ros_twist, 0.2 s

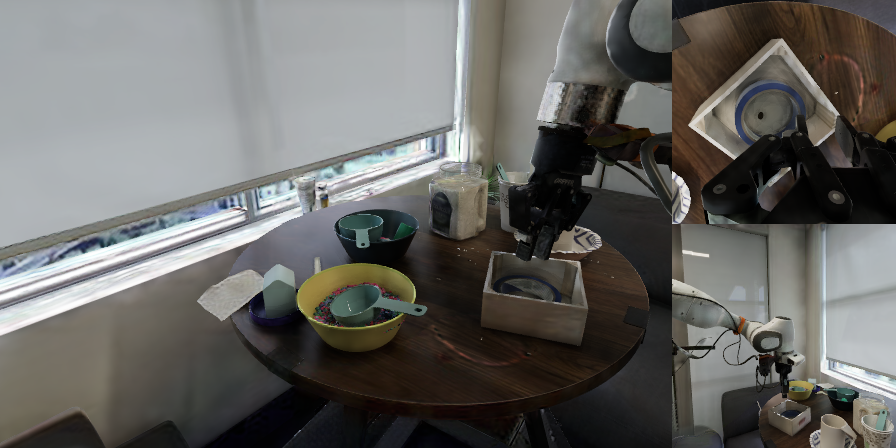R 487 87 123, 9 21 -97, 30 93 23, 33. Camera 291 621 393, 69 -61 -38, -68 -73 -7

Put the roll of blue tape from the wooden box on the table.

twist: {linear: {x: 0.025, y: -0.023, z: 0.002}, angular: {x: 0.03, y: 0.00, z: -0.02}}
gripper: {position: 0.034}
